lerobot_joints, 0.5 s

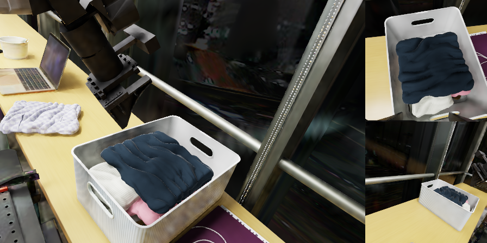R joints 0 121 129 -63 0 0, 495 1 290, 59 0 -81, 0 -100 0, 72. Camera 310 -412 551, 59 64 -48, 79 -57 21
{"j1.pos": 0.2, "j2.pos": 120.7, "j3.pos": 129.3, "j4.pos": -62.7, "j5.pos": 0.4, "j6.pos": 0.3, "grip.pos": 98}

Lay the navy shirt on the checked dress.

{"j1.pos": -1.7, "j2.pos": 125.4, "j3.pos": 133.5, "j4.pos": -65.2, "j5.pos": 0.2, "j6.pos": 0.3, "grip.pos": 98}
